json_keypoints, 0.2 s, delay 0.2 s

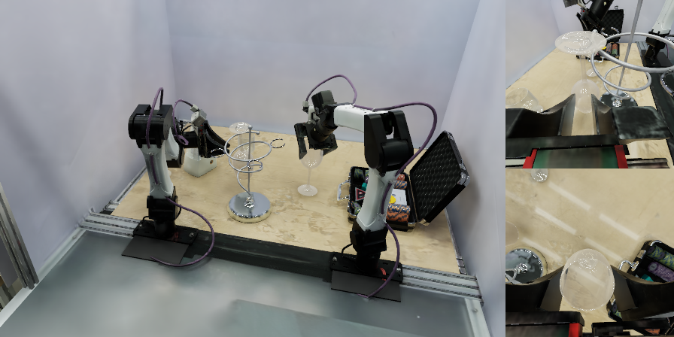R 337 -101 161, 55 35 -76, 49 -87 -4, 76. L 271 184 186, 28 -96 3, -96 -28 -7, 30. Camera -829 -173 859, 81 19 -55, 23 -97 0
{"right": {"points": [271.2, -142.8, 252.4, 313.2, -59.5, 162.9, 360.5, -143.1, 158.9]}, "left": {"points": [236.8, 298.6, 182.5, 246.9, 176.5, 184.2, 294.5, 190.6, 187.6]}}

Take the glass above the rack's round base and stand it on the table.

{"right": {"points": [272.7, -144.2, 242.3, 319.1, -71.7, 149.4, 358.8, -142.0, 149.4]}, "left": {"points": [236.6, 298.5, 182.9, 247.1, 176.5, 184.6, 294.0, 190.5, 188.0]}}
